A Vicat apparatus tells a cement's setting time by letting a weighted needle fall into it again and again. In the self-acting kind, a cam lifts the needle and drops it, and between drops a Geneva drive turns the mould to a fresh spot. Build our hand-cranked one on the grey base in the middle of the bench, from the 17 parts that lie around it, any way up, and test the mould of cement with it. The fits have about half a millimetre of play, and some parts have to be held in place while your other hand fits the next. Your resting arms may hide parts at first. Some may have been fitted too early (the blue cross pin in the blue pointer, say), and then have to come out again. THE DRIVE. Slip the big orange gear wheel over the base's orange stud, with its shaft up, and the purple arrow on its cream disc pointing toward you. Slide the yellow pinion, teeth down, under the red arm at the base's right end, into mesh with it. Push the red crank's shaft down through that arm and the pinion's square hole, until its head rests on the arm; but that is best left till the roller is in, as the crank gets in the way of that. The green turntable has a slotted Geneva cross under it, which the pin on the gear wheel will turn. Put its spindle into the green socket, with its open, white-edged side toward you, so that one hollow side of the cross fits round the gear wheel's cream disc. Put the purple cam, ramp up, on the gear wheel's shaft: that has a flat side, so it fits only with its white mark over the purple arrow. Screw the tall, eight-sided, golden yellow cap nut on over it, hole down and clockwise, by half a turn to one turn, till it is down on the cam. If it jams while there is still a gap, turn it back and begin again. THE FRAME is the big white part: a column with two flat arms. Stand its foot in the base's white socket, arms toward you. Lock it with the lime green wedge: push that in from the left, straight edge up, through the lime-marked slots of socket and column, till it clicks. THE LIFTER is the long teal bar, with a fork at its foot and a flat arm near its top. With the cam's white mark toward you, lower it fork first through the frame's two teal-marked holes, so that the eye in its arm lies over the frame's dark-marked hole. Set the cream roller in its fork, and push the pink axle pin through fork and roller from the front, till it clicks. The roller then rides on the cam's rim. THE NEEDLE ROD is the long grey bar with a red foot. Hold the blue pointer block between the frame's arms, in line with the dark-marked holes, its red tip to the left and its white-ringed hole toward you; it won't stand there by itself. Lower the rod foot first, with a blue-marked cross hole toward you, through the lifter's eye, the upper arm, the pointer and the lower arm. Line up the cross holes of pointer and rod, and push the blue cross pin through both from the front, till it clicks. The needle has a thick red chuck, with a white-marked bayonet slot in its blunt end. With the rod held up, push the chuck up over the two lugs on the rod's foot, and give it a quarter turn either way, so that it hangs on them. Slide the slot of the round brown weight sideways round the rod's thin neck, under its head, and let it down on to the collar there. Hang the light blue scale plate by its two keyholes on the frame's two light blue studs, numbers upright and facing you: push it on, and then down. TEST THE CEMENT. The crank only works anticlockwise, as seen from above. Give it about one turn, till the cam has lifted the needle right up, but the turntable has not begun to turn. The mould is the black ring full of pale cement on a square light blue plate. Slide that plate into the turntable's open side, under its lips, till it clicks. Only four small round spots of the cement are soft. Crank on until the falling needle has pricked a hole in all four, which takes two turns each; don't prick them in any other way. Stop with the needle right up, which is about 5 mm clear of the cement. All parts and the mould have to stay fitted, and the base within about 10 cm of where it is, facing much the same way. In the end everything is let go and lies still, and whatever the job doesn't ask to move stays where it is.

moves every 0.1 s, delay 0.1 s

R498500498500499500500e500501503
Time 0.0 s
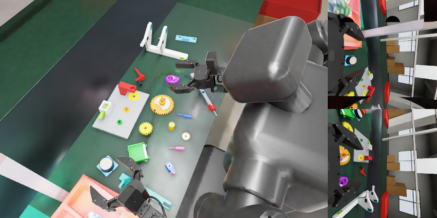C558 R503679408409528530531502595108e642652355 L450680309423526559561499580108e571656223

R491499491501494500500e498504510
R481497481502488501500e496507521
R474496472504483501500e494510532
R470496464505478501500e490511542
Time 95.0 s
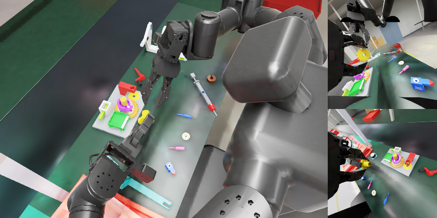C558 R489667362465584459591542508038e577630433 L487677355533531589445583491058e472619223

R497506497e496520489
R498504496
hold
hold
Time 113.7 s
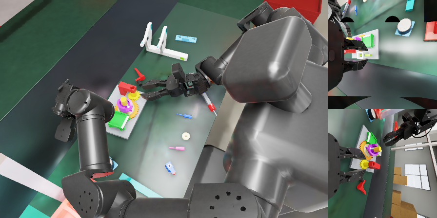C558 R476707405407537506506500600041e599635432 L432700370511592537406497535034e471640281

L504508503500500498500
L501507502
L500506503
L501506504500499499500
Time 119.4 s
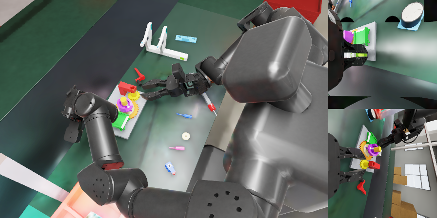C558 R476707405407537506506500600041e599635432 L434714374514593535406502533012e477644289

L495502497
L495502497
L495502497
L495502497
L495502497
L495502497
L495502497
L495502497
L495502497
L495502497
L495502497
L495501495500500501490
L496500493
L497499492501500501490
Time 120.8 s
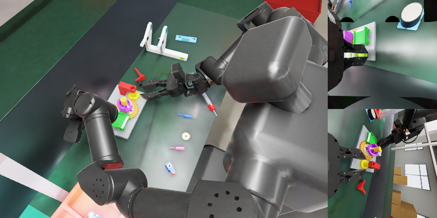C558 R476707405407537506506500600041e599635432 L434714373514593535406501534012e477644288

L498498494
L498499497
hold
hold
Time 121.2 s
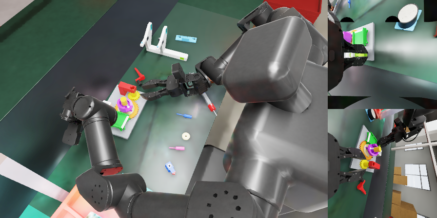C558 R476707405407537506506500600041e599635432 L433714372513592536406500534012e476645285

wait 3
L496500491
L494500484
L492501480
L493500482
L494495484
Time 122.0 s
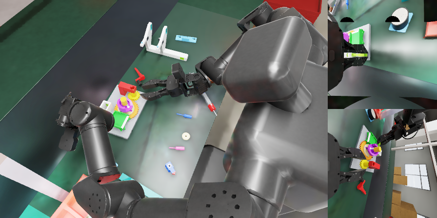C558 R476707405407537506506500600041e599635432 L431714365513593536406501533012e475646281

L494491486
L497481492499501501490
L499474496497501501490
L499480501
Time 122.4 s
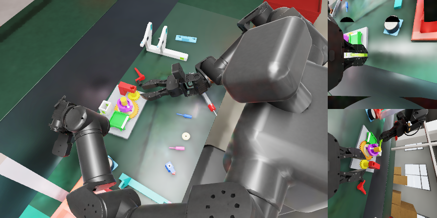C558 R476707405407537506506500600041e599635432 L429708360513593533406501533012e473645276

L499493501
hold
L502501501
L503501501
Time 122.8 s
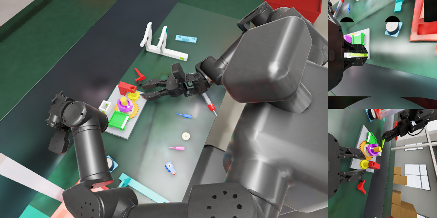C558 R476707405407537506506500600041e599633432 L428706360512594533406500534012e472644274

L502500501
L502500501
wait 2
R503496509503496496500 L515498495503500499490
R506492519505492492500 L528496489506500498490
R505487525506493493500 L529497487506500498490
R503485525506493494500 L529496488507500498490
R504487523506491493500 L532495488507500497490
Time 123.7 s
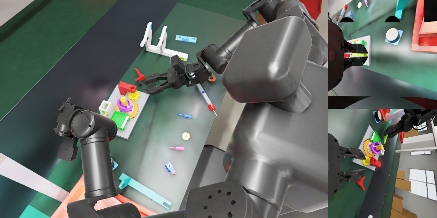C558 R479705412412547497494493600041e603625435 L440704356515590541406500534012e475649265

R503486525506493493500 L529496488506500497490
R504486524506493493500 L529495488506500498490
R504485524506491493500 L531495486507500498490
R503486525506492494500 L530496488507500498490
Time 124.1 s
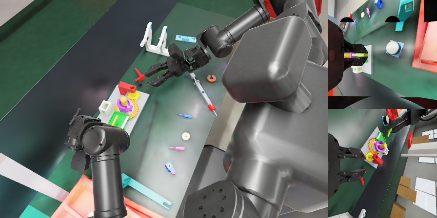C558 R482702419418557492481488598041e606617437 L451703351518586547406501534012e479654255

R504484528507491492500 L516498493503500499490
R506484532508489490500 L504499497
R505479538509489490500 L498499499
R505480538509489490500 L498500499
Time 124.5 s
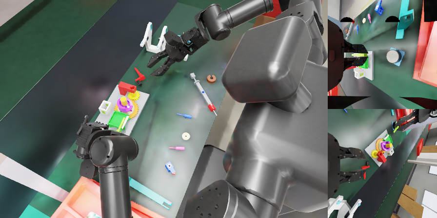C558 R486698430429569485464483592041e608610438 L457702349519584551406501534012e483657250

R505480537509488490500
R505481537509488490500
R504481535508489490500
R504481533508489490500
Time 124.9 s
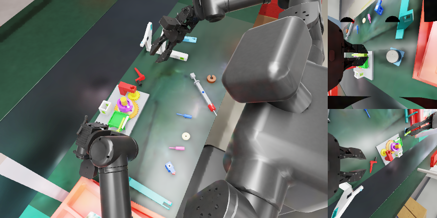C558 R490692444446582482444481581041e606607439 L457702349519584551406501534012e483657250

R504482534508488490500
R504482534508488489500
R504482533508488489500
R503482532508488490500
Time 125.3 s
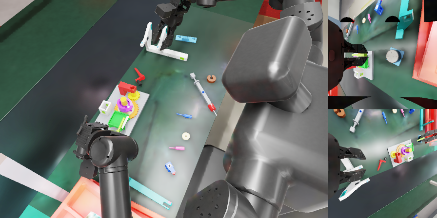C558 R495685459467593484425484565041e599608440 L457702349519584551406501534012e483657250

R504483533508488490500
R505484532508488489500
R505484532508488489500
R504485530507488491500
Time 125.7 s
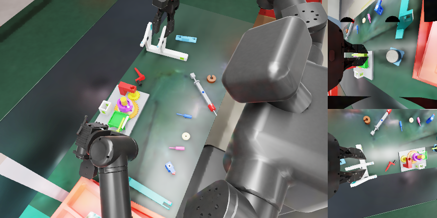C558 R499680471483598490414490550041e590608441 L456702349519584551406501534012e483657250

R501490519505493495500
R501493516504495495500
R503495516504493493500
R502494516504494494500
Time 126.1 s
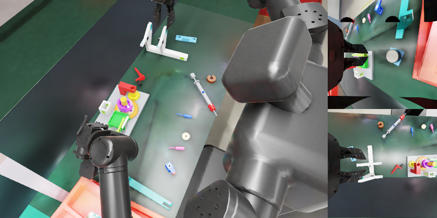C558 R501676479494600496408496539041e583607441 L456702349519584551406501534012e483657250

R501495511503496497500
R499502505
R499507502
R499509500500499499500
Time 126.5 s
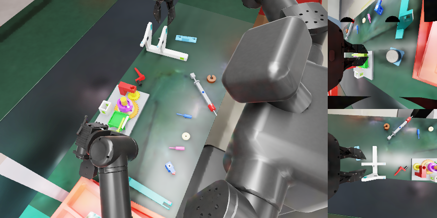C558 R501676484498600499406498535041e578607440 L456702349519584551406501534012e483657250

R500508500
R499508501501499499500
R500508501
R499507499
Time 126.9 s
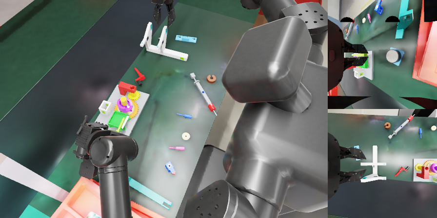C558 R502679484499600500406499534041e577608440 L456702349519584551406501534012e483657250

R500504499
hold
hold
hold
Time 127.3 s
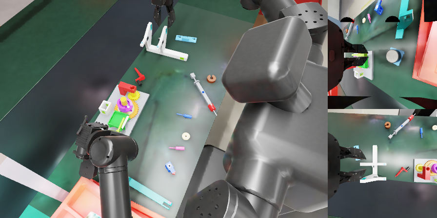C558 R502680484499600500406499534041e577608440 L456702349519584551406501534012e483657250

R499512500
R499524500500500499500
R501531499
R501531499
R501530499
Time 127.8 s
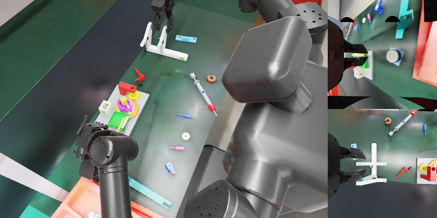C558 R501690484499600500406499534041e575611439 L456702349519584551406501534012e483657250

R501528499
R501518499
R501515499
R500514500
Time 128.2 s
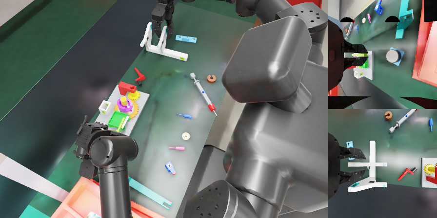C558 R501699484500600500406500534041e573614438 L456702349519584551406501534012e483657250

R501515499
R500512500
R500508499
R500507499
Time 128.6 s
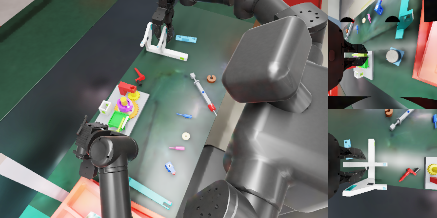C558 R502703484500600500406500534041e571616437 L456702349519584551406501534012e483657250

R500507500
R500508499
R500508499
R500506500
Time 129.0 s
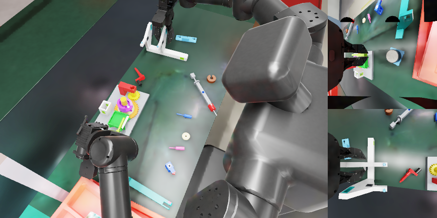C558 R502706484500600500406500534041e570617437 L456702349519584551406501534012e483657250

R500503500
hold
hold
hold
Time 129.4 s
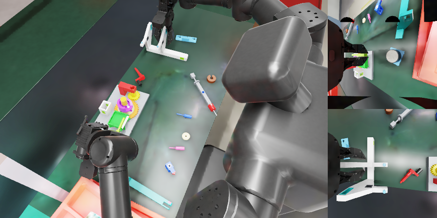C558 R502707484500600500406500534041e570617436 L456702349519584551406501534012e483657250

R499500500500500500460
R499500499500500500460
R499500499500499500468
R500500500500500500486
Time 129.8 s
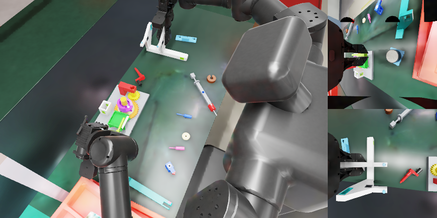C558 R501707484500600500406500533014e570617436 L456702349519584551406501534012e483657250

R500500500500500500486
R500500500500500500486
R500490500
R501480500
R499472502
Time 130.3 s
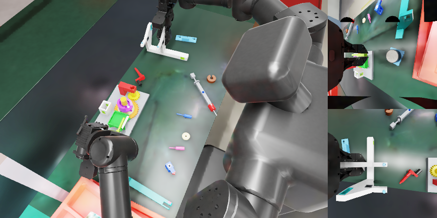C558 R502705483501600500406501533014e570617437 L456702349519584551406501534012e483657250

R497471502
R496481501
R496491501
R498496501
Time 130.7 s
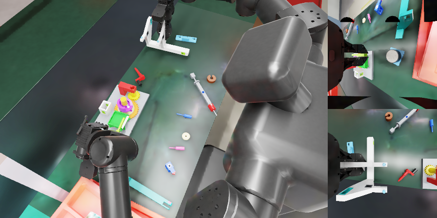C558 R502698484501600500406501533014e573613438 L456702349519584551406501534012e483657250

R498496501
R498496501
R498496501
R498497501
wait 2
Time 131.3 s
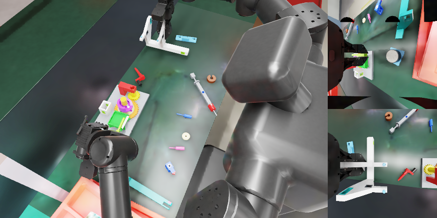C558 R502697484500600500406500533014e575613439 L456702349519584551406501534012e483657250

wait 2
R492483485502500507490
R484467471505500514490
R482459464506499517490
R483461462506499516490
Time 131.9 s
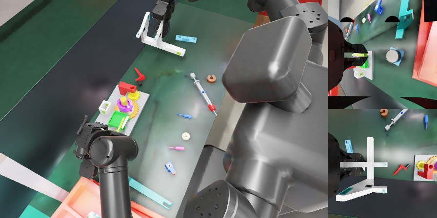C558 R497688477487599505407486534014e585610440 L456702349519584551406501534012e483657250

R482461462506499516490
R482461463506499517490
R482460463507499517490
R483460464507499516490
